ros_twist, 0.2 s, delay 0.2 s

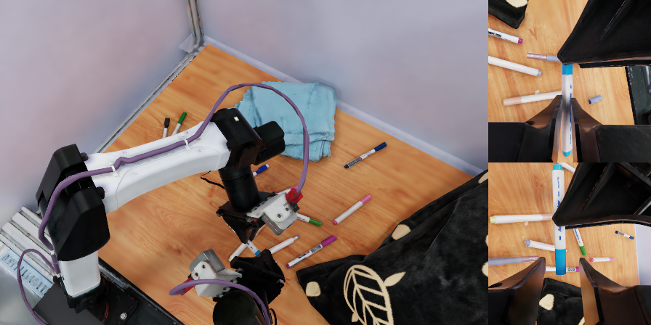R 236 31 147, 64 55 -53, 73 -21 66, 36. L 262 72 141, -42 -63 -66, -91 24 34, 11. Camera 148 2 772, 36 24 -90, 54 -84 -1

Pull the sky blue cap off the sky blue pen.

right_twist: {linear: {x: -0.004, y: 0.002, z: -0.003}, angular: {x: 0.00, y: 0.00, z: 0.00}}
right_gripper: {position: 0.036}
left_twist: {linear: {x: 0.001, y: 0.002, z: -0.001}, angular: {x: 0.00, y: 0.00, z: 0.00}}
left_gripper: {position: 0.000}
